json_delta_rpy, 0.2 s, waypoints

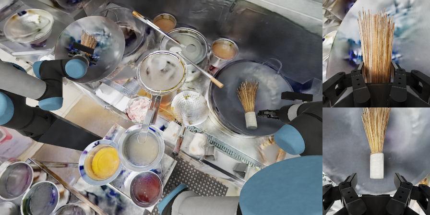R 577 -511 279, 27 11 -96, 38 -92 0, 69. L 433 486 233, 51 64 -58, 41 -77 -49, 46. Camera 140 -200 929, 32 19 -93, 51 -86 0

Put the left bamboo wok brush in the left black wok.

{"right": {"position": {"x": 0.0, "y": 0.0, "z": -0.1}}, "left": {"position": {"x": 4.6, "y": 1.7, "z": -17.0}, "rotation": {"roll": 0.0, "pitch": 0.2, "yaw": 0.0}, "grip": 0.07}}
